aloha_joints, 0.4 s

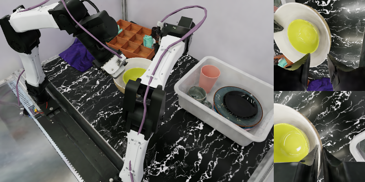R joints 22 113 119 -71 -30 -29, 371 -81 238, 16 60 -79, 86 -48 -19, 6. L joints -62 102 118 -75 -3 37, 208 -30 294, 30 -45 -84, -93 6 -36, 33. Camera -109 -472 823, 45 48 -76, 73 -68 0
[-1.087, 1.775, 2.067, -1.306, -0.054, 0.640, 0.39, 0.385, 1.968, 2.081, -1.245, -0.524, -0.498, 0.07]

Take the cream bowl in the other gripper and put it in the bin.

[-1.073, 1.661, 1.947, -1.449, -0.031, 0.547, 0.39, 0.275, 1.899, 2.090, -1.181, -0.581, -0.348, 0.00]
